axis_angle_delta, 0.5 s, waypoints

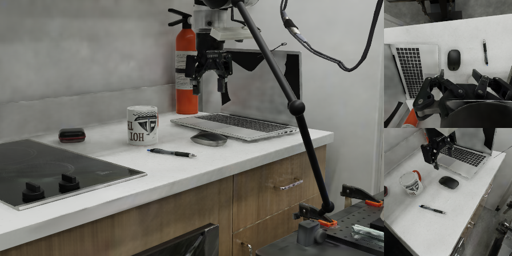R 541 78 136, 0 0 -100, 5 100 0, 83. Camera -412 1067 316, 70 -68 -20, -70 -72 0

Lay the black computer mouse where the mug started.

done
